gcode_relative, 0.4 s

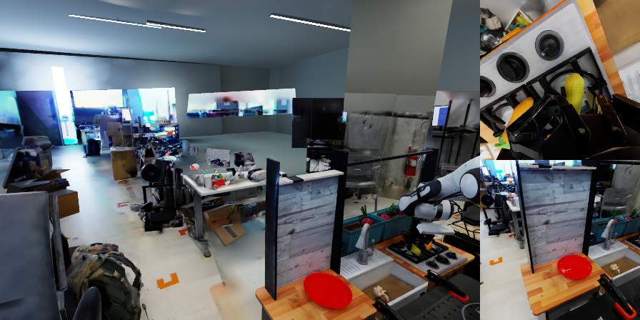R 596 -475 159, 8 -4 -100, 47 88 0, 39. Camera 12 705 841, 89 -38 -23, -39 -92 0

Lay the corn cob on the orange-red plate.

G91 G1 X0.1 Y-0.1 Z-0.5 A0.2 B0.0 C0.1 S0.0
